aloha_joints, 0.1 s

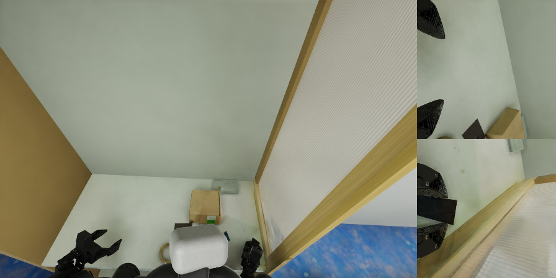R joints 47 -20 8 -133 -28 11 -44, 292 -310 10, 75 -37 -54, -44 -90 0, 41. L joints 34 8 60 -141 1 44 -77, 264 437 159, 74 -33 -59, -41 -91 0, 92. Camera -51 -26 1205, 70 1 -71, 4 -100 3
[0.587, 0.136, 1.047, -2.456, 0.016, 0.770, -1.350, 1.00, 0.827, -0.345, 0.137, -2.323, -0.496, 0.193, -0.767, 0.45]

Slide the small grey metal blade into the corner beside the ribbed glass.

[0.587, 0.136, 1.047, -2.456, 0.016, 0.770, -1.350, 1.00, 0.810, -0.354, 0.142, -2.309, -0.511, 0.177, -0.783, 0.20]
